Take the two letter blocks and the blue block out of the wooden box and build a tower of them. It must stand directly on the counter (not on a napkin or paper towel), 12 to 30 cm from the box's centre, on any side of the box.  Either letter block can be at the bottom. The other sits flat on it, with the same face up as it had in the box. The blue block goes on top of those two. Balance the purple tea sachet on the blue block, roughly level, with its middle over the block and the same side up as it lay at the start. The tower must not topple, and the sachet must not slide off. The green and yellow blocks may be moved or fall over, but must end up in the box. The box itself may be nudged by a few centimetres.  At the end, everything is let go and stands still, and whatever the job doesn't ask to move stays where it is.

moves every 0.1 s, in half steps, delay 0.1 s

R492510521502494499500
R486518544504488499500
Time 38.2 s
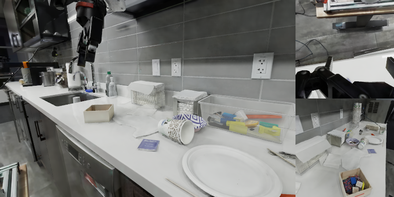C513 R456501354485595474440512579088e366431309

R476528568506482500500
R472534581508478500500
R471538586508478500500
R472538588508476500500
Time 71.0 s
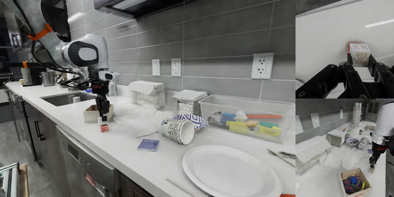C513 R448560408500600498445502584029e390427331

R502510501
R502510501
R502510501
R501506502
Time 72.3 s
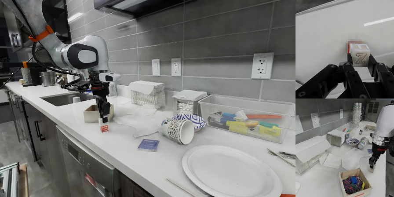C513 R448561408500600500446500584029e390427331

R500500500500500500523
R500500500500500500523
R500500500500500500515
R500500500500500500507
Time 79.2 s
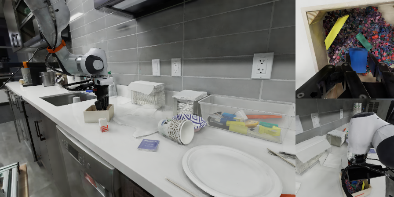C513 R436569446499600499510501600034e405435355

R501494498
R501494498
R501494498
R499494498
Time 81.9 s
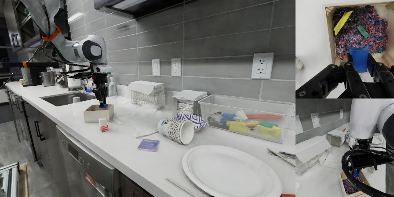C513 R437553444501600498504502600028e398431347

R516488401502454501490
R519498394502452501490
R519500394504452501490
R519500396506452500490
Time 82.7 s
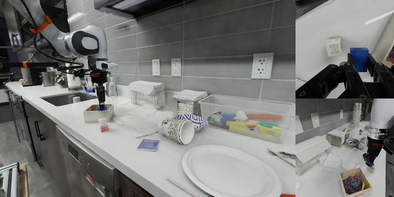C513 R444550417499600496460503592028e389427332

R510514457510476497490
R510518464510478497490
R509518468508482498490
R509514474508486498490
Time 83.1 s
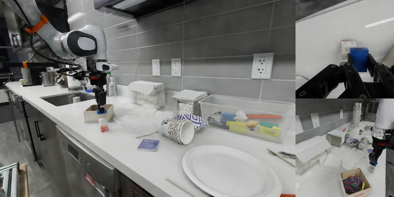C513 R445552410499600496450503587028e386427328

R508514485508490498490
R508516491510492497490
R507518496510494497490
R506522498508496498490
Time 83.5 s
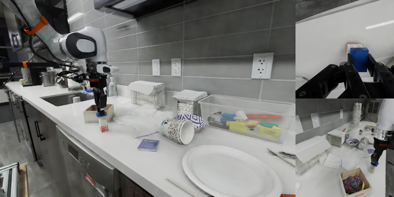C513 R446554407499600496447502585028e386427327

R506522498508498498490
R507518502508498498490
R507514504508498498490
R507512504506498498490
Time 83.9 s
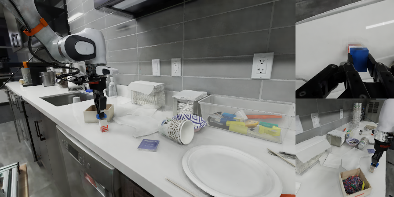C513 R446555406499600497447502585028e386427327

R508510506506498498490
R508510506506498498490
R508508506506498498490
R506508505506498498490
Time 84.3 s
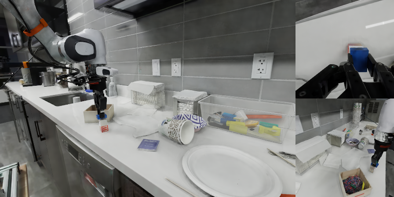C513 R446556407500600498447502585028e386427327

R502506501
hold
hold
hold
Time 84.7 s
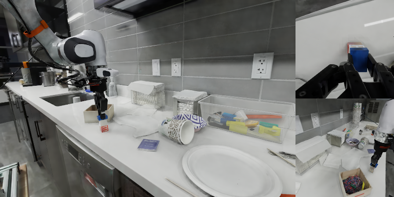C513 R447557407500600500446500584028e387427328

hold
R500498500500500500524
R500498500500500500524
R500498500500500500524
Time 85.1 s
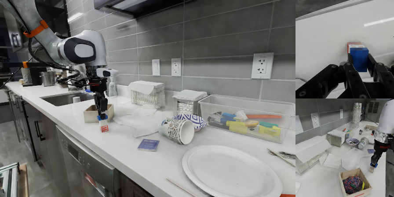C513 R447557407500600500446500584031e387427328

R500498500500500500517
R500498500500500500508
hold
hold
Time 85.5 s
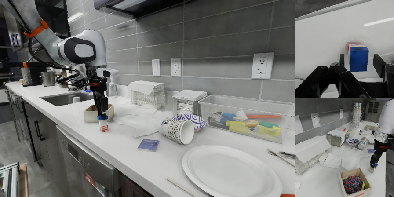C513 R447557407500600500446500584052e386427327

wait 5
R498472501
R500448500
R514430490500498500500
R529422477498496501500
R549438460499486502500
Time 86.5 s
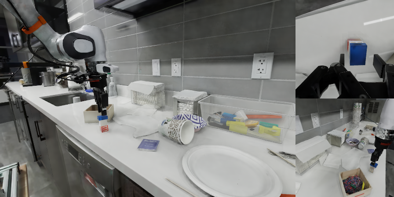C513 R448551407501600501446500584052e384427325

R564458448497476503500
R574480440496468501500
R578492439494464502500
R580498439492462500500
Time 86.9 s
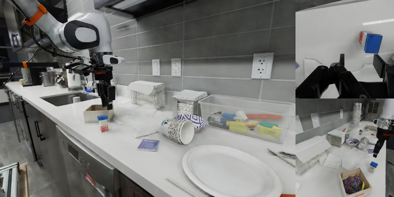C513 R457545400500600503436498577052e383427321

R582500440492462500500
R585502443492462500500
R587504443492462500500
R590504444492460500536
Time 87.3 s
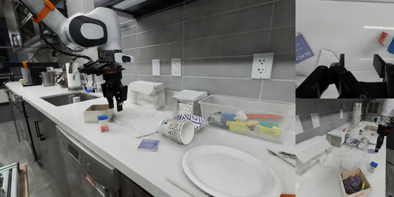C513 R468544392501600504423498564052e385427320

R590506444492460500536
R590506444492460500534
R592506443490462501525
R592506443490462501517
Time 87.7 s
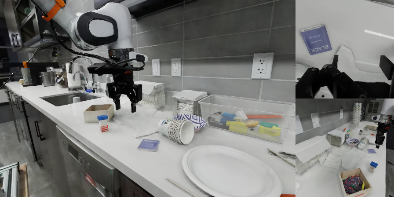C513 R479544383501600504412499548075e389427321

R588508445490464501508
R569508459490472501500
R558516464490478501500
R548522471490484501500
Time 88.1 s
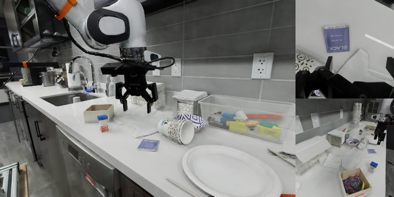C513 R490544376501600504406500533088e394427323

R544524474492486502500
R543524477492488500500
R539520482494492500500
R533522490494496500500
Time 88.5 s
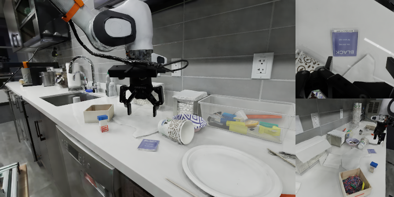C513 R494546373500600502404499527088e397427325

R525524494
R524526497
R522528498
R522528498
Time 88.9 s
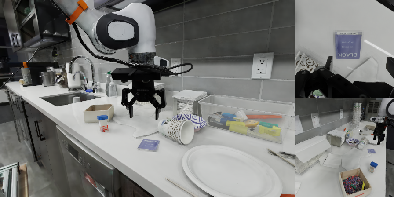C513 R495549372499600501403499526088e400428327

R520524498
R518518499
R516512499
R516510499
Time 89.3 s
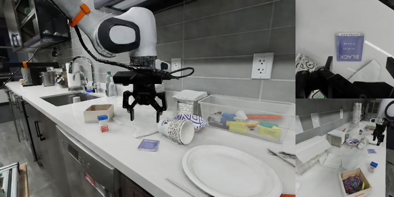C513 R496551371500600501403499525088e401428328

R516508499
R515508500
R511506501
R507504502
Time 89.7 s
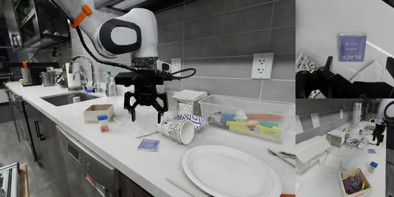C513 R497552371500600500403500526088e402428329

hold
hold
hold
R498498499
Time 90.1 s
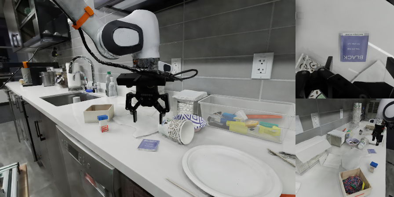C513 R499552371500600500403500525088e403429330

R496498499
R496498499
R496498499
R496498499
R496498499
R498498499
R498498499
R497498497
R497498497
R497498497
R498498499
R496500499
R496500499
R496500499
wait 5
R500522500
R500544500
R501566502
R505584503
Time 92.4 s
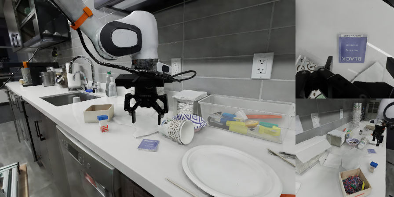C513 R497554371500600499403500525088e403429330

R510588505
R512582507
R513572509
R513550509
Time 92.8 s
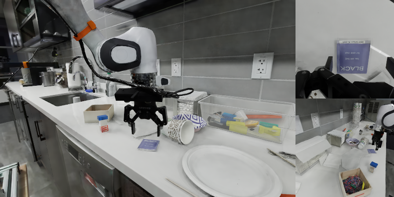C513 R496564370500600498403500525088e408430333

R513540509
R513534509
R512532507
R512532507
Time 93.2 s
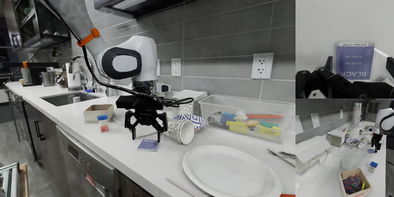C513 R497569370500600498403500525088e411431336

R510534505
R510534505
R511528507
R511526507
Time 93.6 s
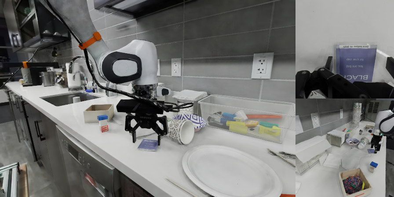C513 R497572370500600498403500525088e413432337

R511524507
R510520505
R510518505
R510514505
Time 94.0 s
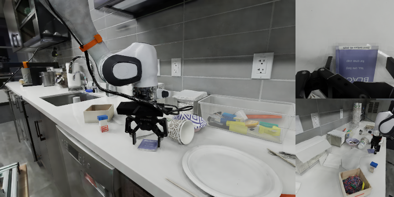C513 R497574371500600498403500525088e414433338

R510514505
R510512505
R510512505
R509512503
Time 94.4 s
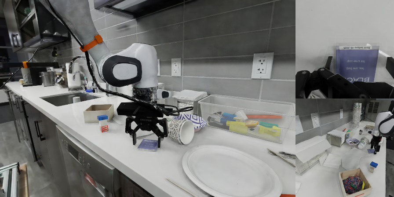C513 R497574371500600499403500525088e414433339

R507510504
R505504503
R505502503
R505502503
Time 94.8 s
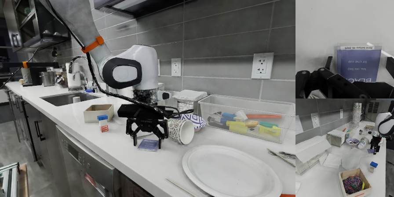C513 R498575371500600500403500525088e415433339

R505502503
hold
hold
hold
hold
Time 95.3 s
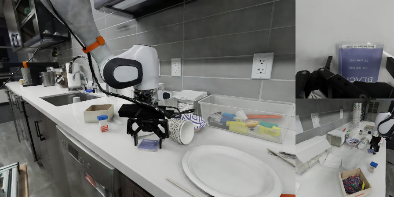C513 R498575371500600500403500525088e415433339

hold
R498502499501500502467
R498502499501500502467
R496504499501500502469
R500500500500500500500
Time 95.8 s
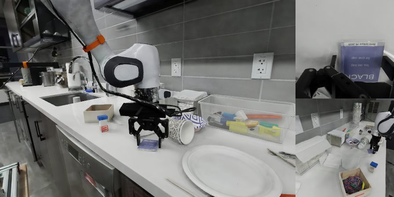C513 R499574372501600501403501526072e415433339

R500500500500500500509
R498494499500500500513
R498494499500500500513
R498492499500500500505
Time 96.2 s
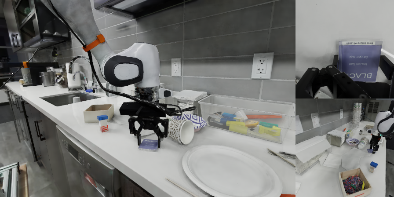C513 R499574372501600501403500525074e415433339

R498490501500500500478
R498488501500500500478
R498488501500500500482
R491488498500500500490
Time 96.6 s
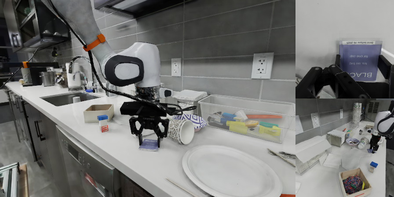C513 R500573372501600501403501526064e415433339

R491488497500500500492
R491488497500500500492
R491488497500500500492
R491488497
R491488497
R491488497
R491488497
R491490497
R491492497
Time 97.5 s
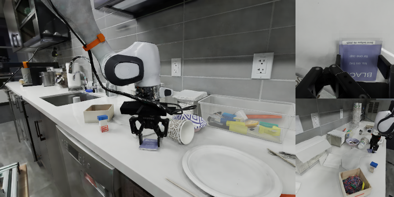C513 R500573372501600501403501526063e414433339

R493494496
R495498497
hold
hold
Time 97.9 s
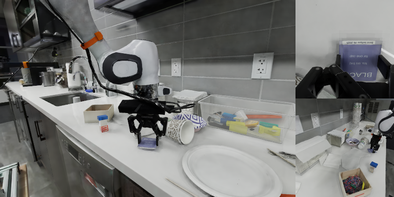C513 R498572372501600501403501525063e413432338

hold
hold
hold
hold
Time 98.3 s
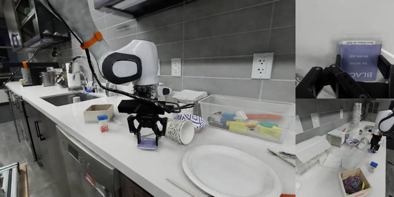C513 R498572372501600501403501525063e413432338

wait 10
R504500501
R504500501
R504500501
R504500501
hold
hold
hold
hold
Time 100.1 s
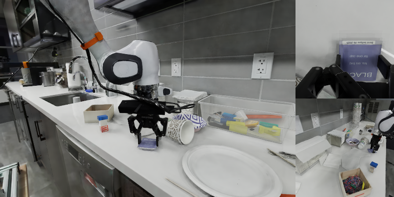C513 R499572372501600501403501526063e413432338

hold
R500474500
R500448500
R494420502
R485398505
R469392514
R452394521
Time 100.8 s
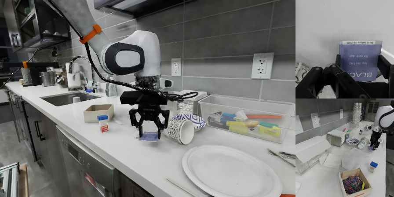C513 R500564373501600500403501525063e410431335

R434412530
R421428536
R408450542
R399466545
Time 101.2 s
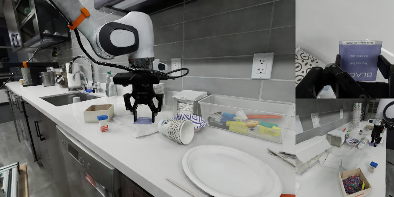C513 R495552377501600501403501525063e402428330

R394480544
R394488544
R396492542
R397494541
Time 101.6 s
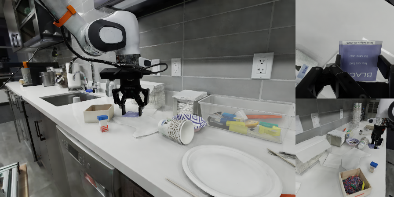C513 R482548387501600501403501525063e395427326

R397494541
R399494540
R399494540500500500490
R399494540
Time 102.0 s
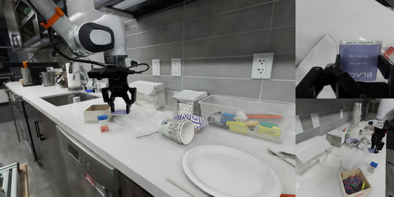C513 R469548395501600500403501525063e390427324

R401496540
R405498537
R424498525
R434504518
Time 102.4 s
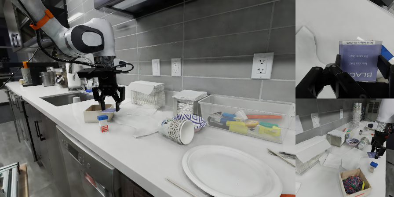C513 R457548402502600500403502524063e387427324

R443508513
R449512511
R453512512
R461510510
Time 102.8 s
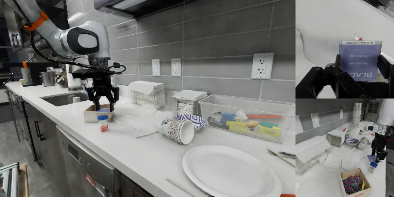C513 R451550405501600499403501524063e386427324

R471512507
R478516504
R482522501
R484524503
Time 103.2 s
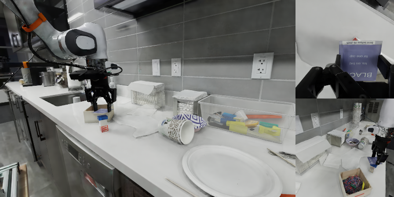C513 R448551406501600499403501524063e386427324

R484526503
R487520504
R487516504
R487510504
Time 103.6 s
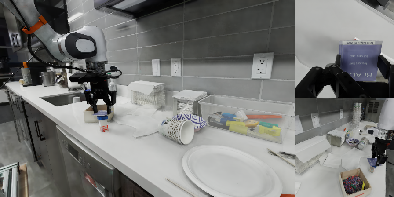C513 R448553406501600499403501524063e387427325

R486508502
R486506502
R486506502
R490504501
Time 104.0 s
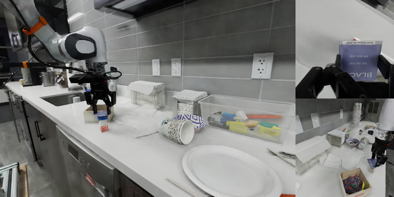C513 R447554407501600499403501525063e387427325

R495502497
R499498496
R503496495
R503494495
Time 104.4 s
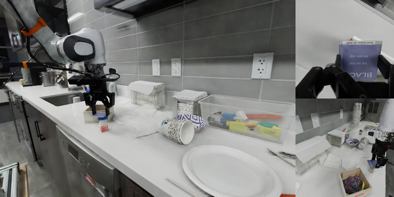C513 R446555407500600500403500525063e387427325

R501496498
R499496498
hold
hold
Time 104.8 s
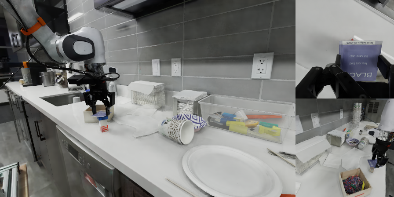C513 R447554407501600501403501526063e386427325

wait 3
R500506500
R500512500
R500512500
R502510501
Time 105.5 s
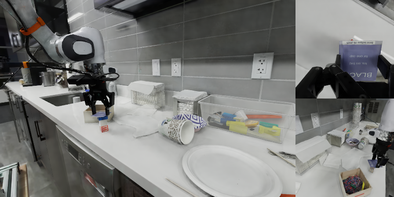C513 R446555406501600501403501525063e386427325

R503508503498500501525
R504506505500500500525
R504506505500500500524
R504506505500500500516
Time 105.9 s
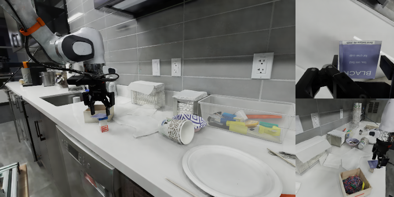C513 R446555406501600500403501525076e386427325

R504506505500500500507
R504506505
R503504503
R503502503
